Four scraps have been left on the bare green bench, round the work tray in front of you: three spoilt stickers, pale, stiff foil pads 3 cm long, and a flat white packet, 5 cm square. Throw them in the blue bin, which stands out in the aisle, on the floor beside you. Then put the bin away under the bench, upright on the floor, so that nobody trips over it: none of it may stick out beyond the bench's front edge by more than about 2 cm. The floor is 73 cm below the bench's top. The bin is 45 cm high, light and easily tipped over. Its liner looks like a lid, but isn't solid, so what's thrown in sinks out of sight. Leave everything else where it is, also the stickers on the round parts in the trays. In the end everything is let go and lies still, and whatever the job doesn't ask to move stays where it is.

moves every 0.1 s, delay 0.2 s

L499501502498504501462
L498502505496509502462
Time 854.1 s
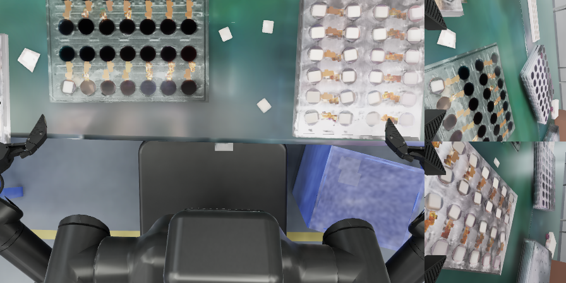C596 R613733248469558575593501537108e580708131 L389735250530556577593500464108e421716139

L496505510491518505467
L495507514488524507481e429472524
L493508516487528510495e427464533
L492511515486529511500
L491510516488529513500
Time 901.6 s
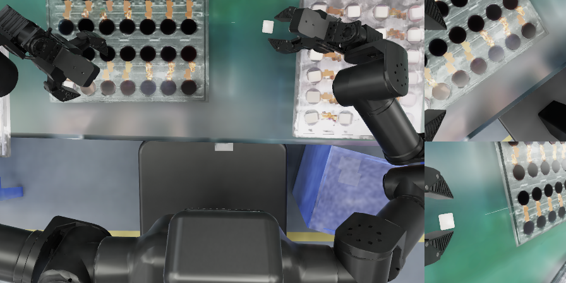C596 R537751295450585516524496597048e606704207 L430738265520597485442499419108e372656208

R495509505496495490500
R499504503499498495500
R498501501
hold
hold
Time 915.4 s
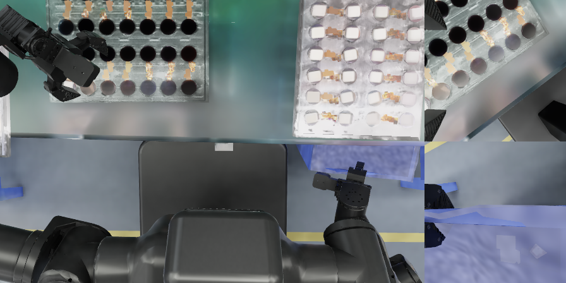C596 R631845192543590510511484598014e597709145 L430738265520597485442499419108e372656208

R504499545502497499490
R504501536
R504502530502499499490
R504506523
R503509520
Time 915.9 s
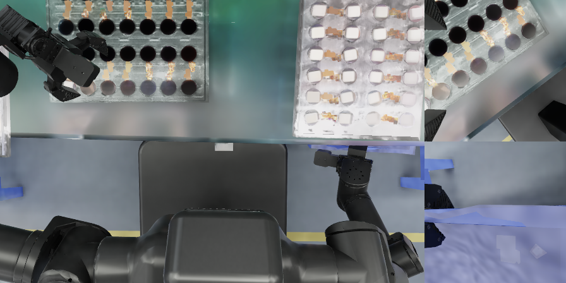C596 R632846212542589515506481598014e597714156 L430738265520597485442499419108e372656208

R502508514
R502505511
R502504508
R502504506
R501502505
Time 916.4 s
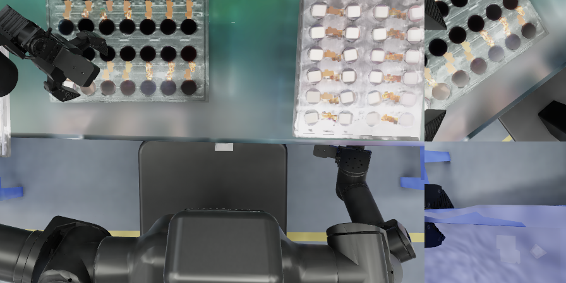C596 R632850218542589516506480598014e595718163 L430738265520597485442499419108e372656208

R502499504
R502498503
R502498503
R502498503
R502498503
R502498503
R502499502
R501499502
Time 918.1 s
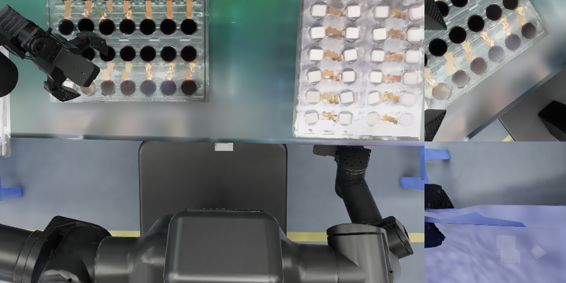C596 R632850220543589516506479598014e594718164 L430738265520597485442499419108e372656208

R499502500502500500536
R496505492500500501526
R496506492500500501535
R495506491500500501524
R495506492500501501534
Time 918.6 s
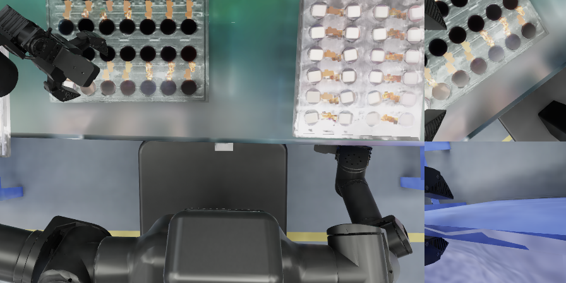C596 R634849224545587522504474596052e593719165 L430738265520597485442499419108e372656208

R495506492500501501525
R495505493501501501533
R495505493501500501523
R495505493500500501514
R495506493500501501506
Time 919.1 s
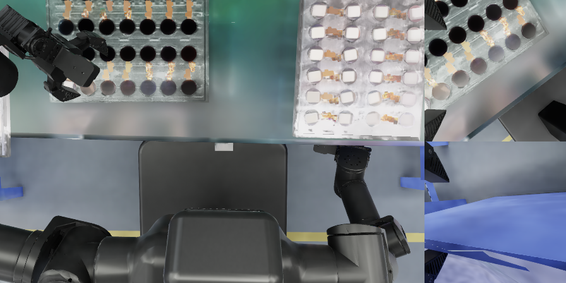C596 R634849225545586525504470595097e593719165 L430738265520597485442499419108e372656208

R495497493
R495488492
R496478490
R496472489
R496471482
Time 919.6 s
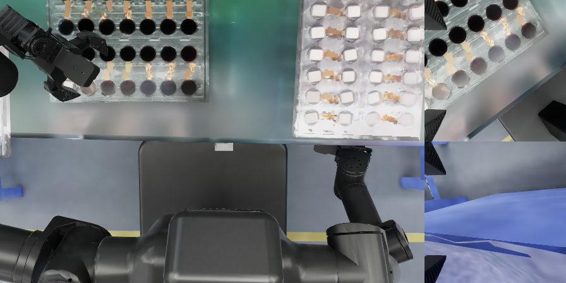C596 R633846226545585527505468595108e594718162 L430738265520597485442499419108e372656208

R496472475
R495476454
R495479440
R495485435
R496487442
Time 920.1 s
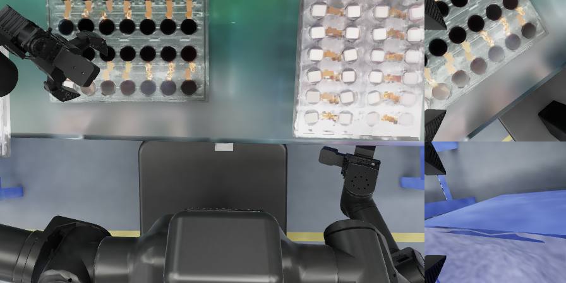C596 R633830220545585528505467594108e601707148 L430738265520597485442499419108e372656208

R497491458
R497496468
R497500482
R497502487
R496503492
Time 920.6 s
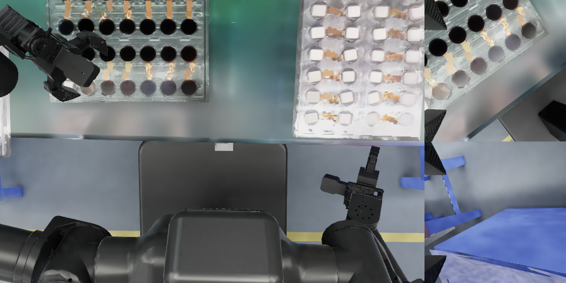C596 R633822199545585527504468595108e603695134 L430738265520597485442499419108e372656208

R497504491
R497504492
R496504492
R497503493
R498503495
R499502497
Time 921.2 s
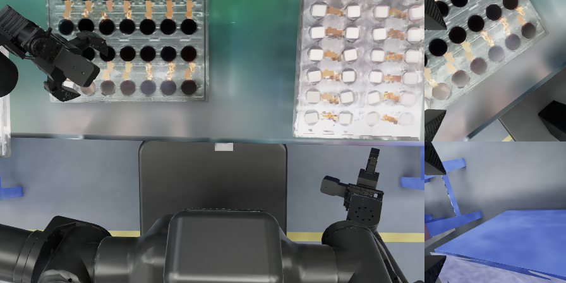C596 R633822198545585526505468595108e603695134 L430738265520597485442499419108e372656208

hold
hold
hold
hold
hold
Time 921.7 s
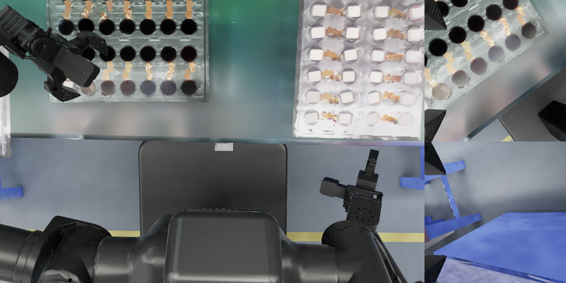C596 R632823196544586526505469595108e603695133 L430738265520597485442499419108e372656208

hold
hold
hold
hold
hold
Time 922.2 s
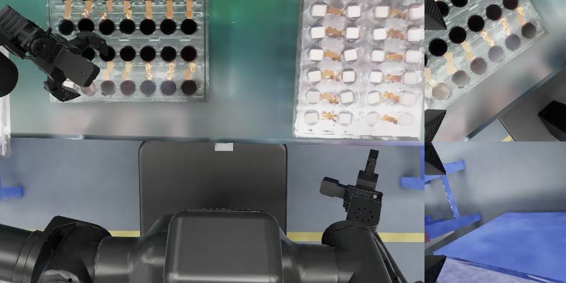C596 R632823196544586526505469595108e603695133 L430738265520597485442499419108e372656208

hold
hold
hold
hold
hold
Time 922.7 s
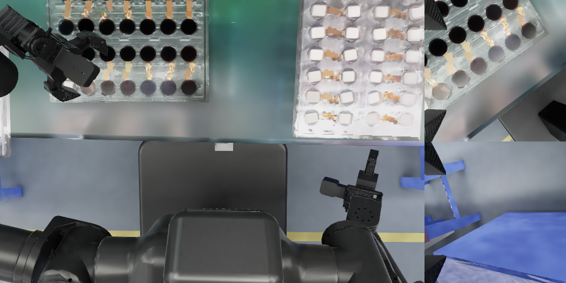C596 R632823196544586526505469595108e603695133 L430738265520597485442499419108e372656208

done
